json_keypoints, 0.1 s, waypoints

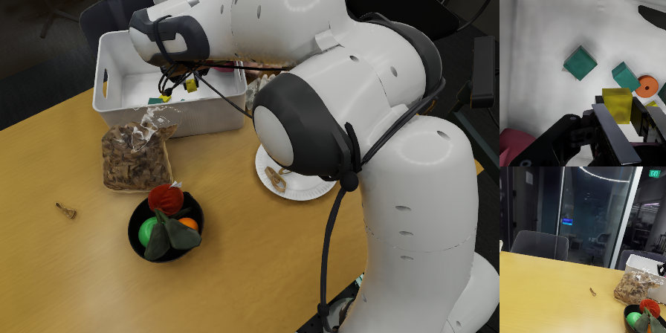R 715 -94 104, 9 -1 -100, 36 93 2, 27. Camera 127 204 763, 37 -32 -87, -66 -75 0
{"arm": {"points": [704.3, -92.9, 223.3, 706.3, -116.1, 103.3, 723.3, -72.7, 104.2]}}

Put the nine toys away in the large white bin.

{"arm": {"points": [741.5, -93.8, 184.9, 751.5, -105.9, 65.4, 757.1, -85.8, 65.7]}}
